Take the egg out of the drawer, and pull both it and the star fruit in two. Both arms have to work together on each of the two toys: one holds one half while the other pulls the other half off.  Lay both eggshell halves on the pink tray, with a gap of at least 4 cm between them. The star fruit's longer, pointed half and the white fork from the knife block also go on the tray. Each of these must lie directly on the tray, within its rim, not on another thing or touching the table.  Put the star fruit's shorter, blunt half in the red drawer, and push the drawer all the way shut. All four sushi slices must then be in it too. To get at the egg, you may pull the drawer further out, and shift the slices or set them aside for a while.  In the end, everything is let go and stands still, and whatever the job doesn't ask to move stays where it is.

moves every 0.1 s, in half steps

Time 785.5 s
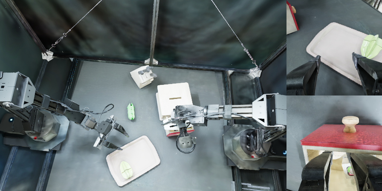C566 R550725312523597501403523488018 L483718289582542460457498410056

R502520498498498498492
R502520498498498498493
R502520496498496498495
R502520496498496498495
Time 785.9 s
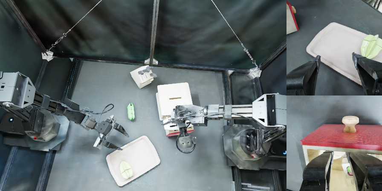C566 R550725312523597501403523488017 L483718289582542460457498410056

R502520496498498498506
R504520496
R502520498
R502520496
R502520496
R502520498
R502520498
R502520498
R502520496
R504520496
R502520496
R502520496
R502520496
R500512496498496498514
R498504496498498498506
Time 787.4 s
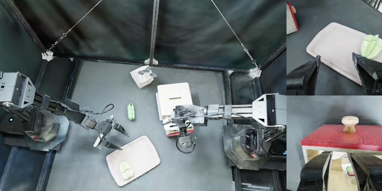C566 R550725312523597501403523487024 L483718289582542460457498410056

R498498496
R498492498
R496488500
R494484500
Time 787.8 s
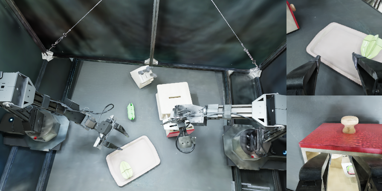C566 R550724311524597500404524488024 L483718289582542460457498410056

R490468498
R488454497
R486446501490498506500
R488446505482498509500
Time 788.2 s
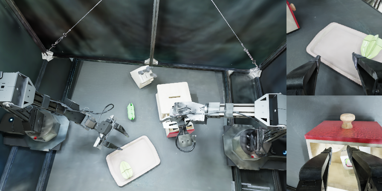C566 R548718311524597497404523486024 L483718289582542460457498410056

R491450514471502511500
R491452518465504512500
R493454520461504514500
R493456516461504514500
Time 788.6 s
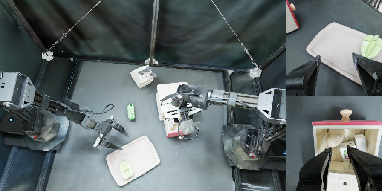C566 R548711314518595476402514484024 L483718289582542460457498410056

R494468510476504509500
R494484502488502505500
R494494496
R494498498
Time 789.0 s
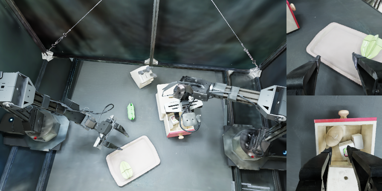C566 R547708315514594468402509485024 L483718289582542460457498410056

R496496498
R496496500
R498498498
hold
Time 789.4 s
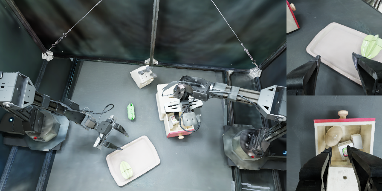C566 R547708315514594468402509484024 L483718289582542460457498410056

hold
hold
R494512492516498505495
R491520486532498511495
R489526475539496518492
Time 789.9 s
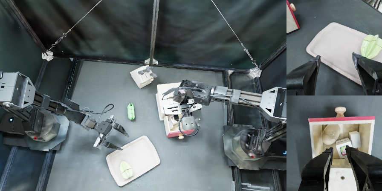C566 R545710314510597478401507485018 L483718289582542460457498410056

R491524474543494518492
R493528478543494518493
R493526478543494518494
R495530480537494518495
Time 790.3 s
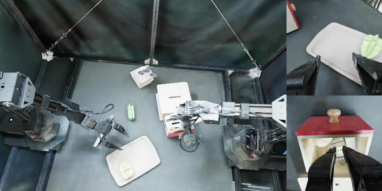C566 R543715311500600504401500484007 L483718289582542460457498410056

R497532484531494515495
R498538494516496509495
R502542502504496504500
R506546510
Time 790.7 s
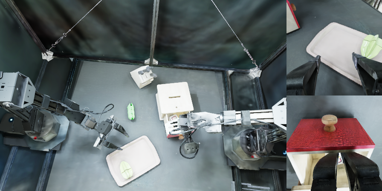C566 R541721310493599513402496482000 L483718289582542460457498410056

R509548514496500498500
R509540518504500498506
R509536518510502498500
R509526522524500501500
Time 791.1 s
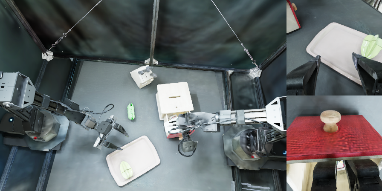C566 R542726313493598516402496483000 L483718289582542460457498410056

R509518524534500502500
R507512512526496499500
R508510504514494497500
R508508504506496498500
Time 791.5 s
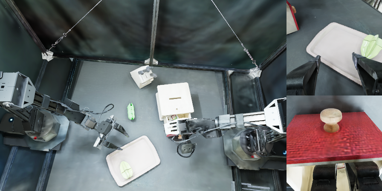C566 R541727315492596528401496483000 L483718289582542460457498410056

R508510502504496498500
R510488492500496496500
R513466481498496496500
R521464479490500490525
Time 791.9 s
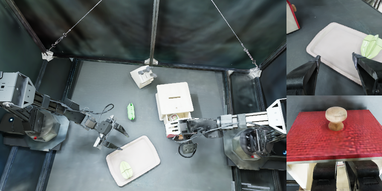C566 R543724314494596527401499483004 L483718289582542460457498410056

R521472479483502483525
R525486487475508477517
R528494495473512475500
R528504501475512475500
